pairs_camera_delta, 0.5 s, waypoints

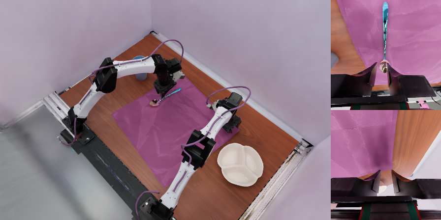R 341 92 1290, 27 32 91, 76 -64 1, 33. L -21 -89 1380, 14 42 90, 57 71 -42, 27. Camera 1192, 0 -51 -86

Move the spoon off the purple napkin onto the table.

R: position x=+0 y=-1 z=-1 rotation rx=+0.3 ry=+0.0 rz=+0.0 grip=+1 | L: position x=-25 y=+35 z=+11 rotation rx=-0.2 ry=+0.5 rz=-0.1 grip=-1
